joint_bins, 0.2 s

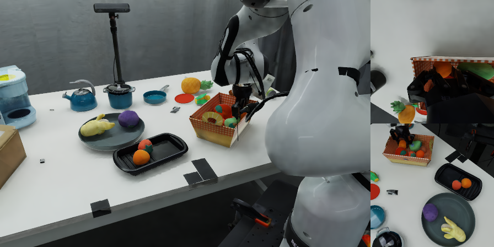R joints -41 40 -6 -107 1 157 -55, 445 -504 46, 6 -17 -98, -16 97 -17, 48. Camera -34 416 602, 56 -66 -50, -77 -64 0

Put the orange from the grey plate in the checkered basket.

128 129 128 127 128 130 128 21
